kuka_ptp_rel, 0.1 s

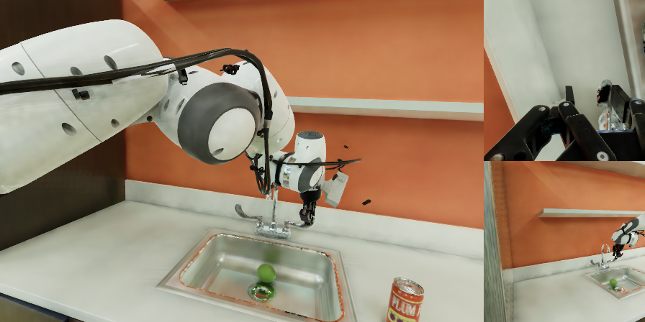R joints -44 57 24 -71 -17 151 -100, 775 -380 97, 46 -9 -88, -85 23 -47, 39. Camera -72 -363 427, 95 28 -17, 29 -95 6

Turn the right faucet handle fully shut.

PTP_REL {A1 0.06, A2 0.24, A3 0.10, A4 0.41, A5 -0.07, A6 -0.17, A7 -0.68}
GRIP(40.3)
